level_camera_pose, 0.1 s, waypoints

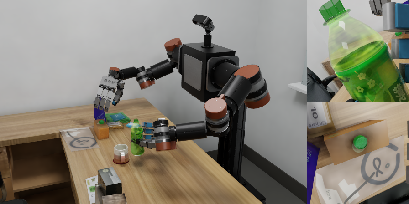R -270 720 1917, -22 97 8, 57 7 82, 74, tips -99 -54 142, -122 -144 145, -94 -160 142, -67 -176 139. L -73 757 1533, -99 5 12, 12 2 99, 37, tips -102 59 139, -109 130 141, -72 130 133, -33 121 109. Camera 914, 0 34 94, 100 0 0
R432680729478597508557507582074t500500500i500500500m500500500r500500500 L482689633401505512512502599037t500500500i500500500m500500500r500500500

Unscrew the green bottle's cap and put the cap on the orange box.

R432680729478597508557506582076i500501500 L480694623400500508508500600032t500501500i499501500m499501501
